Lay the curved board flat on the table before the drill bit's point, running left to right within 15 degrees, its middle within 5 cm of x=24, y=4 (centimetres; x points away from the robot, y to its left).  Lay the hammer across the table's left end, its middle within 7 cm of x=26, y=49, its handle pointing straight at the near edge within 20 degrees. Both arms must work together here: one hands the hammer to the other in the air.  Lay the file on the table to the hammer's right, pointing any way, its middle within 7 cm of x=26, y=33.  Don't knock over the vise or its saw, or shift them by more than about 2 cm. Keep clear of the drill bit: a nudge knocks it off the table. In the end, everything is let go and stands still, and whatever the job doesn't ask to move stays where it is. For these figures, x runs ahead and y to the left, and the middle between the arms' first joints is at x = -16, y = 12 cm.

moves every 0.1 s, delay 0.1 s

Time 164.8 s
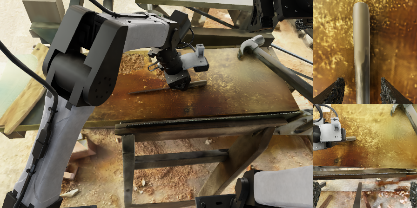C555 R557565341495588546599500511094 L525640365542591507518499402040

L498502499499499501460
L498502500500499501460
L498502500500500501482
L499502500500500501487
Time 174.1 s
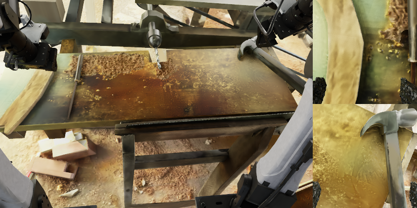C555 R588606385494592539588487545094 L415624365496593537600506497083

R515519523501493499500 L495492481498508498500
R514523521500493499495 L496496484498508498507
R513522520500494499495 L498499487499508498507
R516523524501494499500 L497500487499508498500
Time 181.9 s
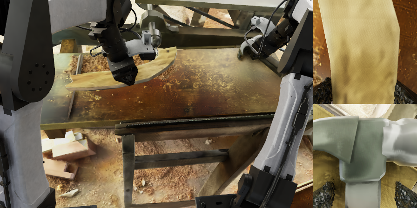C555 R598641407491594533581488558064 L484627362523597506528499404061

L538503497499518498490
L538507496499518498490
L538510497499517498490
L526507496499513498490
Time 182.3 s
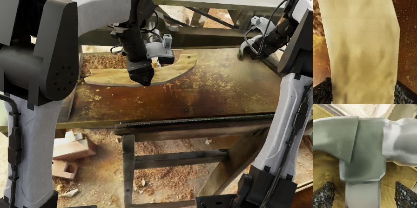C555 R598641407491594533581488558064 L497630362524597502511499401062

L519509497499510498490
L514511499500507498490
L513513502500506498490
L513514503501505498490
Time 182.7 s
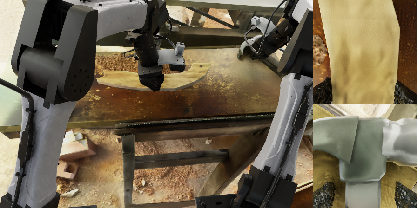C555 R598641407491594533581488558064 L502635360523597498503497400062

L515510504502505497490
L514505506503504497490
L512503508504503496490
L509504510504503496490
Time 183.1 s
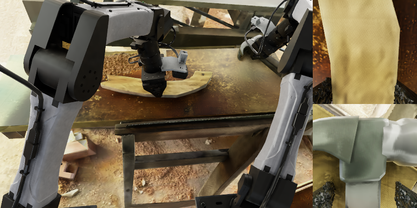C555 R598641407491594533581488558064 L505639359522597495500495400062

L508505509504502496490
L507507508503502496490
L507507507503502496490
L506505506503502497490
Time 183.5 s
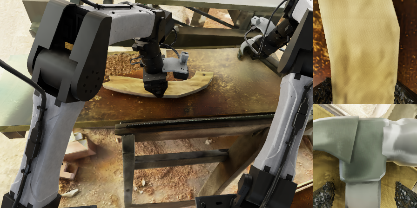C555 R598641407491594533581488558064 L506640360523597496500496400062

L505504505503502497490
L505503504502502497490
L504503503502502497490
L504503503502502498490
L504503503502502498490
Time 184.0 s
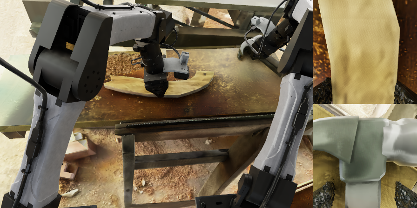C555 R598641407491594533581488558064 L506640361524597497500497400061

L503503502
L502503500
L501502499
L500502498
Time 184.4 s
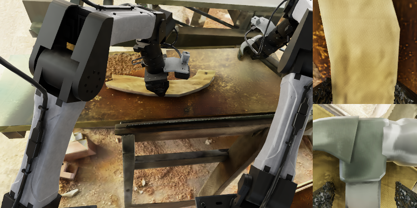C555 R598641407491594533581488558064 L507641361525597498498499400061

hold
hold
hold
hold
